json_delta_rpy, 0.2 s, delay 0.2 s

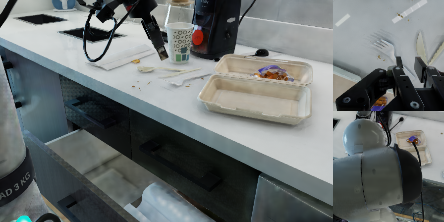R 490 141 80, 31 -23 -92, 61 79 1, 25. Camera -73 -385 309, 66 60 -46, 67 -74 0

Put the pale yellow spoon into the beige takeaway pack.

{"arm": {"position": {"x": 6.6, "y": 8.8, "z": -2.9}, "rotation": {"roll": -0.6, "pitch": -0.6, "yaw": -0.9}, "grip": 0.29}}
